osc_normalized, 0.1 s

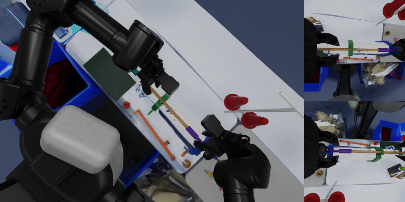R 337 -301 283, -17 20 -97, 98 -4 -18, 44. L 344 -5 284, -15 -27 -95, -99 4 15, 35. Camera 263 -78 1104, 5 5 -100, 71 -70 0

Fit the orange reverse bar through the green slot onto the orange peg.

[-0.039, 0.001, 0.019, 0.005, 0.003, 0.000, 0.03, -0.017, 0.013, 0.028, -0.071, 0.027, 0.035, 0.21]
